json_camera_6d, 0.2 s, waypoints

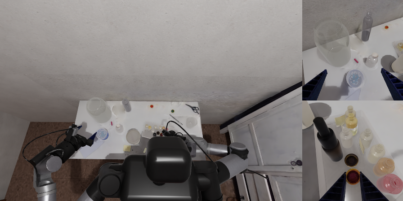R 82 270 1186, -66 -11 75, 51 -79 34, 26. L -384 180 922, 31 -46 83, 92 36 -15, 103. Camera 1208, 0 -40 -92
{"right": {"position": [0.082, 0.270, 1.186], "rotation": [-0.552, -0.607, -0.571, 0.514, -0.787, 0.340], "gripper": 0.026}, "left": {"position": [-0.384, 0.180, 0.922], "rotation": [0.228, -0.816, -0.531, 0.922, 0.356, -0.152], "gripper": 0.103}}

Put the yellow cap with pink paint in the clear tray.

{"right": {"position": [0.082, 0.269, 1.186], "rotation": [-0.555, -0.603, -0.573, 0.508, -0.791, 0.341], "gripper": 0.039}, "left": {"position": [-0.384, 0.180, 0.922], "rotation": [0.228, -0.816, -0.531, 0.922, 0.356, -0.152], "gripper": 0.103}}
